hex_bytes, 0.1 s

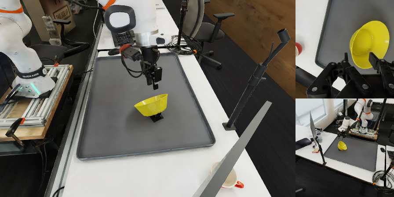R 20 455 536, 12 96 -26, -46 29 84, 50. Camera 674, 0 71 71, 100 0 0

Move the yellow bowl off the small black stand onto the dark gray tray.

7F47F783A8008008006C9
